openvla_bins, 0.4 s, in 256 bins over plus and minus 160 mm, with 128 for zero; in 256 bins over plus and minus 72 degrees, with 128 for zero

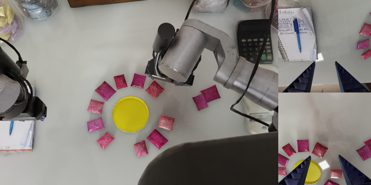R 79 -37 889, -6 12 99, 97 25 3, 67. L -292 71 810, 0 28 96, 100 -2 1, 51. Camera 919, 0 -28 -96

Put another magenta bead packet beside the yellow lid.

215 145 115 114 133 126 167 128 128 128 128 128 128 126
